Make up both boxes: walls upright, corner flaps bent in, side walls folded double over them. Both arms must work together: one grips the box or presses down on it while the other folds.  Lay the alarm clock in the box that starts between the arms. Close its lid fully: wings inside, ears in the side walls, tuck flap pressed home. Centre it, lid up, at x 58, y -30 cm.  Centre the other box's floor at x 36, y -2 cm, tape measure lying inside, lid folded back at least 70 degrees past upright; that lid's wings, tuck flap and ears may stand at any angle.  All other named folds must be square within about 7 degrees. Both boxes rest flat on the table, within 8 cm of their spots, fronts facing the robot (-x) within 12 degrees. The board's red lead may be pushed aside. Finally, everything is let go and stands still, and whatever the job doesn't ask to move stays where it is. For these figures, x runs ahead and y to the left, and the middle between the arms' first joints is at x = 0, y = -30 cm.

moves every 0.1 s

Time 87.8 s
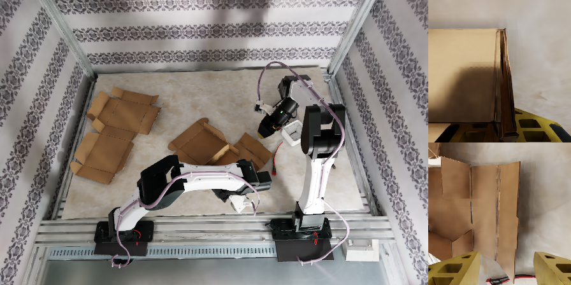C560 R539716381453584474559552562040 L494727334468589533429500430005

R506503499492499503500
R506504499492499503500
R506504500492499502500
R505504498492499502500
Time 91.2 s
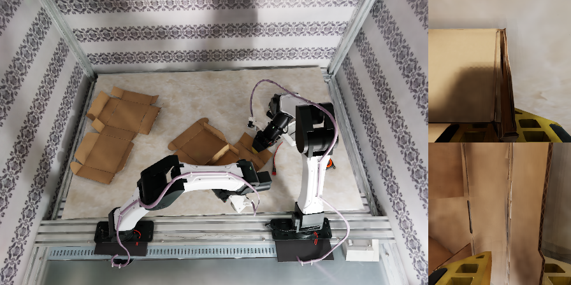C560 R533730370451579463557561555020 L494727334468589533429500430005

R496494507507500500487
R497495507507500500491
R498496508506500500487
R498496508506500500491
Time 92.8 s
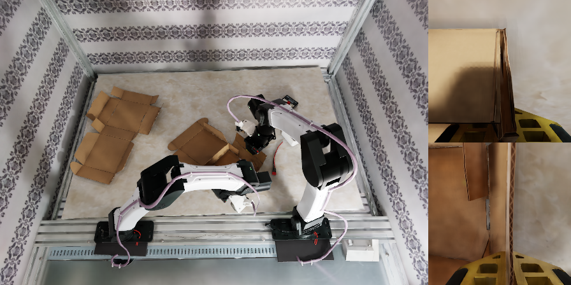C560 R527720365482598494570517569001 L494727334468589533429501430005

R495488503518499488500
R496488503515499492500
R497489503512499495500
R497489503511499496500
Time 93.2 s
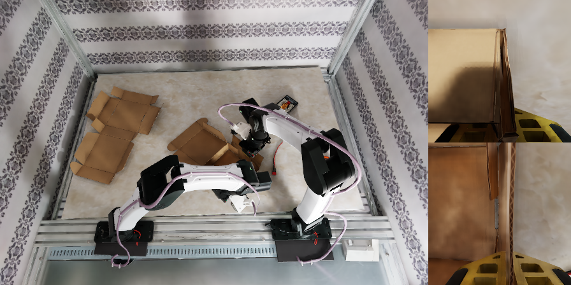C560 R524718363487599499570509570001 L494727334468589533430501429005

R497488503510499497500
R496488502510500497500
R496488501509500498500
R495488500509500498500
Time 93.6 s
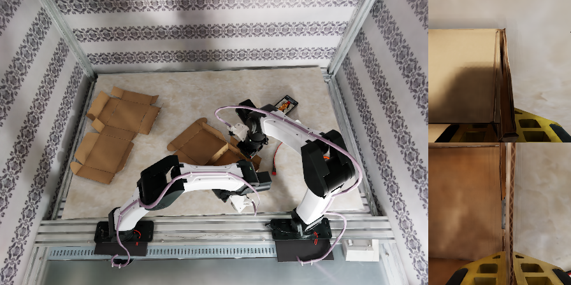C560 R522717362488599500570508571001 L494727334468589534430502429005

R497489501509500498500
R499490503509500498500
R501490505509500498500
R502490505509500498500
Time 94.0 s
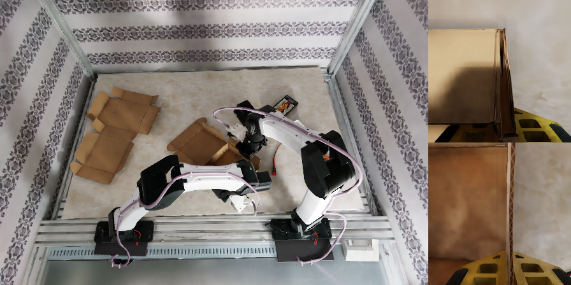C560 R522717361489599500570508571001 L494727335468589534430502429005

R502490505509500498500
R502490506509500498500
R501491506508500499500
R500492506506499500500
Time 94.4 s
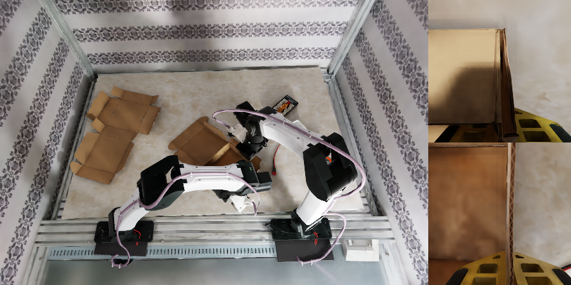C560 R523716361492600504571503570001 L495727335469588535429504430005

R498493506505499501500 L498500498
R497495506504498502500 L497501497497500502496
R496496505503498502500 L496501497496500502496
R496497503502498502500 L495501496496500502496
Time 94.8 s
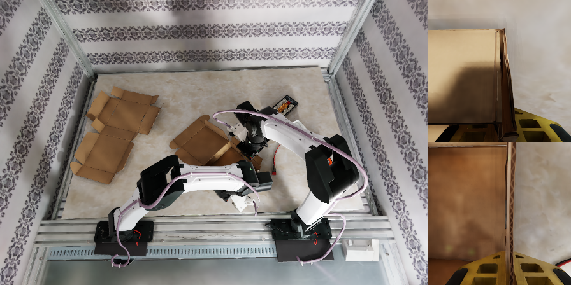C560 R523715361493600506571501570001 L496727336470588537429505430005

R496498503 L495501495495500502496
R496498503 L495501495495500502496
R496499503 L495501495496500502496
R496499503 L495501495496500502496
R496499503 L495501495496500502496
R496499503 L495501495496500502496
R496499503 L495501495495500502496
R497499503 L495501495495500502496
R497499503 L495501495495500503496
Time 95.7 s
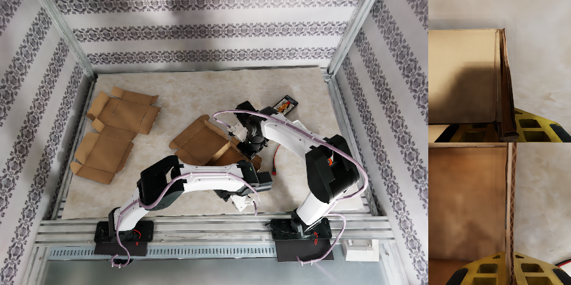C560 R523715361492599507571500571001 L496727336470588537429506430005

R497499503 L495501495495500503496
R498499502 L495501495495501503496
R498499502 L496501495496501502496
R498499502 L496501495496501503496
R498499501 L496501495496501503496
R498500501 L496501495496501503496
R498499501 L496501495496501503496
R498500501 L496501495496501503496
R498499501 L496501495496501502496
R498500501 L496501495496501503496
L496501495496501503496
L496501495496501503496
L496501495496501503496
